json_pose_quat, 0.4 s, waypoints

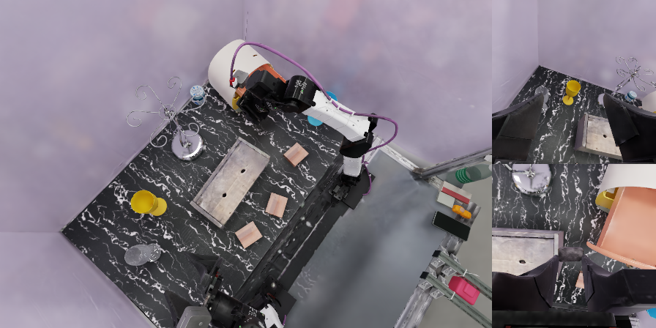R 437 -173 295, 62 8 -78, 12 -99 0, 36. L 265 311 479, 97 22 2, 21 -94 26, 91. Camera 207 161 1056, 16 -23 -96, -79 -62 1
{"right": {"position": [0.437, -0.173, 0.295], "rotation": [0.020, -0.942, -0.057, -0.330], "gripper": 0.036}, "left": {"position": [0.265, 0.311, 0.479], "rotation": [0.014, 0.680, 0.169, 0.713], "gripper": 0.091}}

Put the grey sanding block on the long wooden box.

{"right": {"position": [0.383, -0.025, 0.257], "rotation": [0.067, -0.922, -0.223, -0.309], "gripper": 0.000}, "left": {"position": [0.265, 0.311, 0.480]}}
